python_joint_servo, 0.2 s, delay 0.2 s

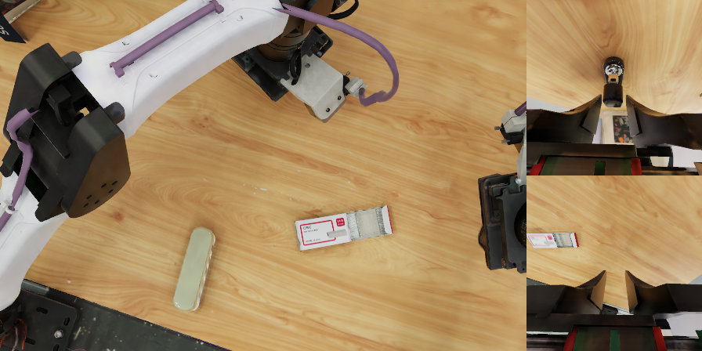R joints 10 84 61 -47 -7 -18, 285 -249 101, 30 16 -94, 48 -88 0, 37. L joints -31 142 129 -77 -8 83, 435 111 49, 6 12 -99, -91 41 0, 49. Camera 155 -3 759, 16 6 -99, 32 -95 0
right.servo_j([0.171, 1.460, 1.069, -0.825, -0.122, -0.308])
right.gripper.move(0.037)
left.servo_j([-0.542, 2.474, 2.252, -1.343, -0.138, 1.456])
left.gripper.move(0.049)

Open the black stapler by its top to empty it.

right.gripper.move(0.036)
left.servo_j([-0.542, 2.474, 2.246, -1.343, -0.138, 1.456])
left.gripper.move(0.045)
